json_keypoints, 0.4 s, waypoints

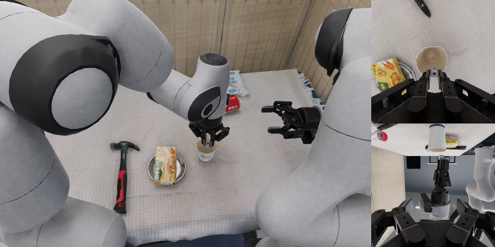R 371 -262 209, 0 100 0, -100 0 0, 80. L 347 -74 132, -1 -3 -100, -32 -95 3, 15. Camera -184 25 835, 66 -3 -75, -3 -100 1
{"right": {"points": [371.2, -382.0, 208.3, 421.2, -262.1, 208.7, 321.4, -261.9, 208.8]}, "left": {"points": [348.1, -70.6, 251.8, 341.5, -90.6, 132.4, 352.4, -57.6, 131.3]}}

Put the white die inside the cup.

{"right": {"points": [371.1, -381.9, 208.3, 421.5, -262.0, 208.7, 321.2, -261.8, 208.7]}, "left": {"points": [361.5, -74.4, 252.8, 358.0, -83.7, 132.8, 364.4, -64.4, 132.8]}}
